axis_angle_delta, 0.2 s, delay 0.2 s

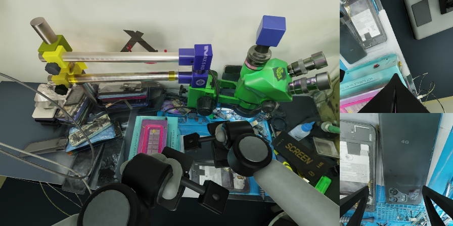R 493 -26 31, -1 -1 -100, 99 14 -1, 84. L 370 101 136, -3 -9 -100, -93 36 -1, 0. Camera 308 79 575, 50 9 -86, 8 -100 -6

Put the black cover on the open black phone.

right position: 0.9 0.2 -0.4; rotation: 0.12 0.54 0.84 0.4; gripper: 8.4
left position: 0.0 0.0 -0.1; rotation: -0.41 0.24 0.88 0.1
